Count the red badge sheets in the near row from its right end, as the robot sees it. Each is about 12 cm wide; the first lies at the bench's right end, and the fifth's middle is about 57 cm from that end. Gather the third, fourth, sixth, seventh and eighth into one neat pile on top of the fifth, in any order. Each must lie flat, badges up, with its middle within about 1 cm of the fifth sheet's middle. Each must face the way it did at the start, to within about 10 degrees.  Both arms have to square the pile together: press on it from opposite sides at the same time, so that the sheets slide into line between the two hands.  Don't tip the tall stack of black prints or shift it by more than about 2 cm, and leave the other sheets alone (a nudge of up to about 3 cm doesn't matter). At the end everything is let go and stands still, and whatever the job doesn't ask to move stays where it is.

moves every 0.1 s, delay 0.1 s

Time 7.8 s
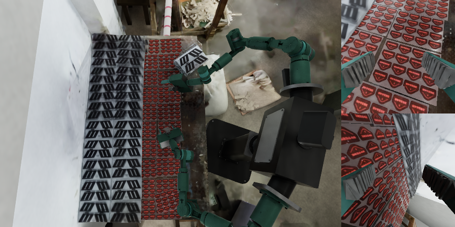C578 R491844369417556507446418522080e601788414 L493855300478579558594501535080e519790187

R502511480510484503500e495494502
R503509486507489502500e497496501
R502505492504494501500e498498500
R500502497e499499500
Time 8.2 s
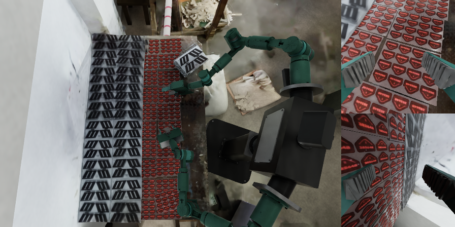C578 R492849361415553496447415499080e599786415 L493855300478579558594501535080e519790187

hold
hold
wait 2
R501503501 L500504498
R503506501 L500508496
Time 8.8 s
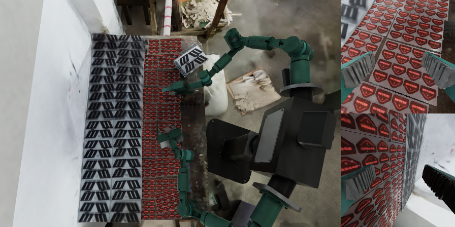C578 R492849361415553496447415498080e599786415 L493855300478579558594501535080e519790186

R503506500 L501509495
R503507501 L501509495
R503507501 L500510496
R503506501 L500509496
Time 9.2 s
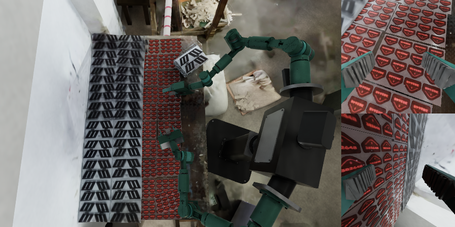C578 R493852361415553496447415497080e600787414 L494859298478579558594501535080e520791185

R502504500 L500505497
R501504500 L500505497
R502505501 L501506497
R502505501500499500500 L501507497
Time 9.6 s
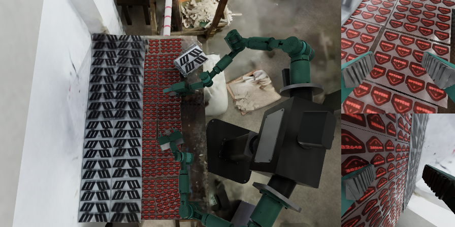C578 R494854361415553496447415497080e601788414 L494861296478579558594501535080e521792184

R503504500 L502505498
R504503501 L503503499
R505503502 L504503500
R504502501 L504502500
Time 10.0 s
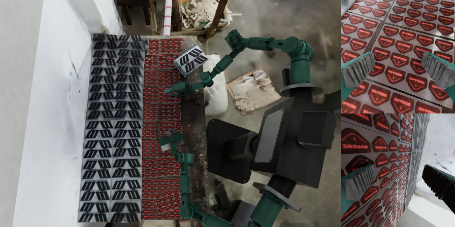C578 R495856361415553495448415497080e602789414 L494863295478579557594501535080e522793183

R503502501 L504502499
R502502501 L503502499
R503501500 L503501500
R503501500 L503501500
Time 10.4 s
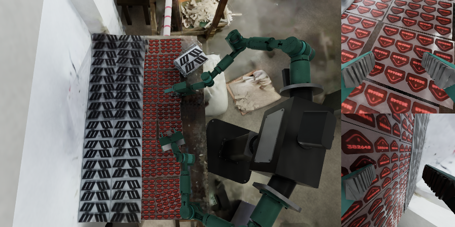C578 R496856361415552495448415497080e603789415 L495864296478578558594501535080e523794183

R503501501 L503501500
R503500501 L503500500
R503500501 L503501499
R502501500 L502501499
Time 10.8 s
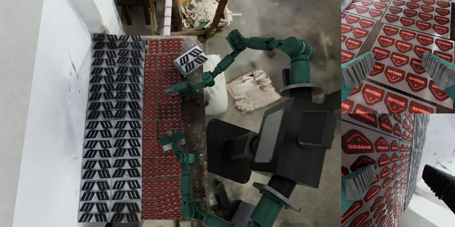C578 R497856362415552495448415497080e604789415 L497864296478578558594501535080e523794183

R502501500 L502501500
R502500500 L502501500
R502500500 L502500499
R502500500 L502500499
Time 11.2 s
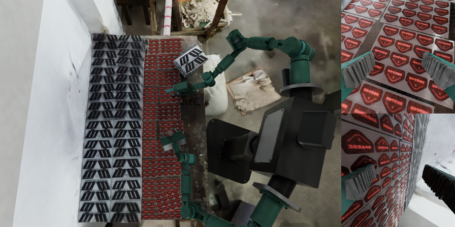C578 R498856362415552495448415497080e604789416 L497864296478578558594501535080e524795183

R503501500 L503501500
R503501501 L503501500
R503501501 L502500500
R503500500 L502501500
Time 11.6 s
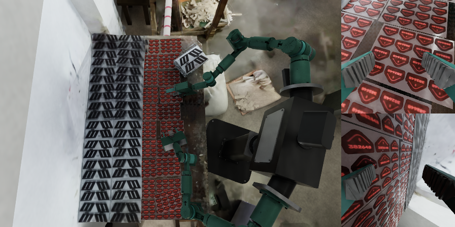C578 R499856362415552495448415497080e605790416 L498864296478578558594501535080e524795183

hold
hold
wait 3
R501501500
R501501500
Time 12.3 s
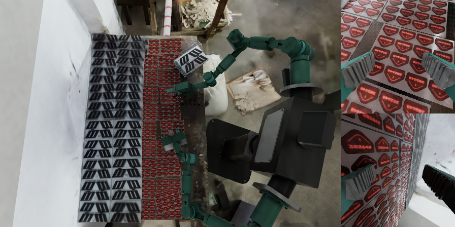C578 R500856362415552495448415497080e605790416 L499864296478578558594501535080e524795183

R502502500
R502502500
R500500500
hold
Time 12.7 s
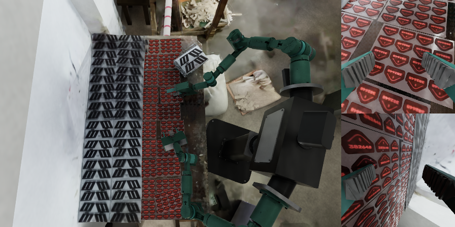C578 R500856362415552495448414497080e606790416 L499864296478578558594501535080e524795183

hold
hold
R505502501 L505501499
R510503502 L509501498
R512502503 L511501499
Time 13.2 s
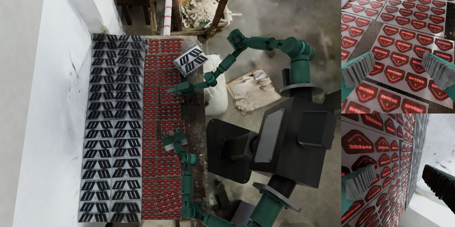C578 R501856362415552494448414498080e606790417 L500864296477578558594501535080e525796183

R514501503 L513501500
R514501502 L514501500
R514501502 L513501500
R514502502 L513501500
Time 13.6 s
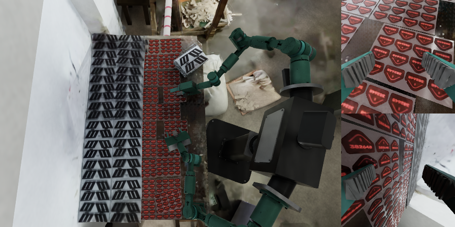C578 R507856363414552494448414498080e610791419 L505864296477578558594501535080e527798182

R514502502 L513501500
R514501502 L513501500
R515501501 L513501500
R515502501 L513501500
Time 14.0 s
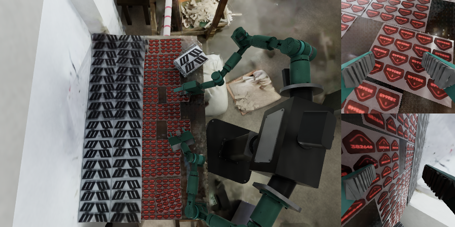C578 R511856363414551494449414498080e613791421 L510864296477578558594501535080e529799182

R514502501 L514501500
R514501502 L513501500
R514501502 L513501500
R515502501 L513501500
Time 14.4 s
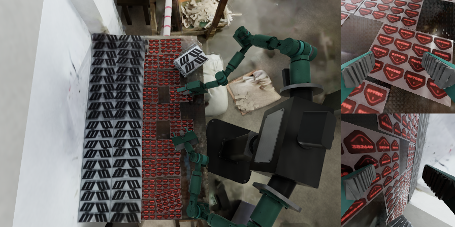C578 R518856364414551495449414498080e617792424 L516864297477578558594501535080e532801182

R515502501 L514501500
R514501502 L514501500
R514501501 L513501500
R514502501 L513501500
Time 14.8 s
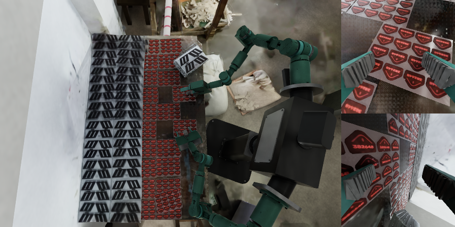C578 R524856364414551495449414498080e621792425 L522864297477578558594501535080e535803183

R515502501 L513501500
R515501501 L514502500
R515502501 L514501500
R514502501 L514501500
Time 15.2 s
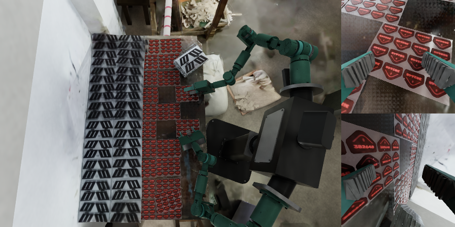C578 R530856364414551495449414498079e624792427 L527864297477578558594501535080e538804183

R514501501 L513501500
R515501501 L513501500
R515502501 L514501500
R515502502 L514501500
